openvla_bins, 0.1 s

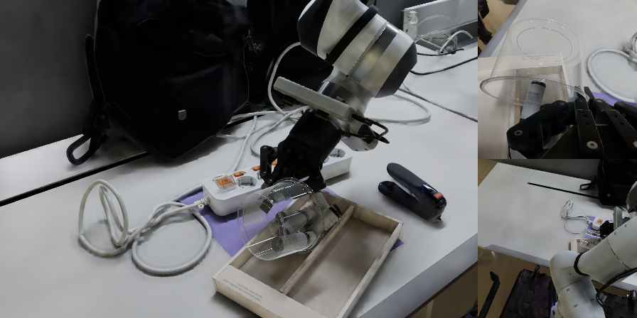R 42 70 736, -60 78 -17, -70 -41 58, 6. Camera 544, 0 -84 -55

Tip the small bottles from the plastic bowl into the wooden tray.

127 129 126 125 126 132 0
